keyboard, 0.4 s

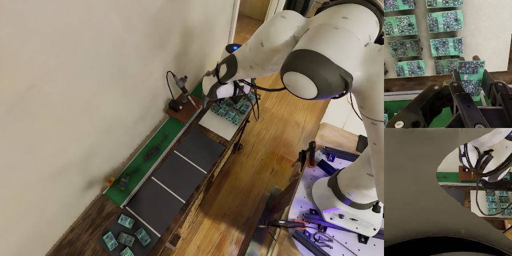R 137 869 665, -4 100 9, -64 4 -76, 31. Camera 993, 0 86 51, 100 0 0

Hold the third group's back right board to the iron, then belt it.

> d13 r5 w45 e1 x31
